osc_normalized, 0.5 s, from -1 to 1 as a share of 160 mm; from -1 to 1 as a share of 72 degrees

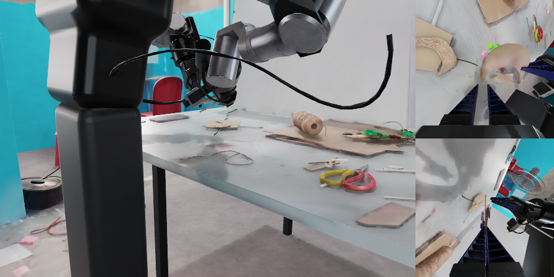R 347 35 142, 52 73 -44, -19 60 78, 3. L 364 138 106, -1 -54 -84, -48 -73 48, 24. Camera -375 -754 248, 64 74 -22, 76 -65 0

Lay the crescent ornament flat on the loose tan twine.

[0.010, -0.001, 0.002, 0.114, 0.156, -0.089, 1.00, 0.005, 0.093, 0.145, -0.013, 0.136, 0.241, 0.37]
